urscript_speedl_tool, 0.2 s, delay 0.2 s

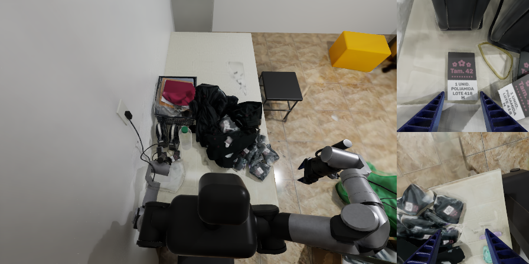R 531 937 212, 0 100 0, -29 0 -96, 60. L -252 1240 390, -8 86 50, 99 0 16, 51. Camera 1252, 0 90 44, 100 0 0

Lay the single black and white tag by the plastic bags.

speedl(in_tool([0.000, 0.000, 0.000, 0.00, 0.00, 0.00]), a=5) # right
rq_move(106) # right
speedl(in_tool([0.004, -0.001, -0.002, 0.00, 0.00, 0.00]), a=5) # left
rq_move(183) # left
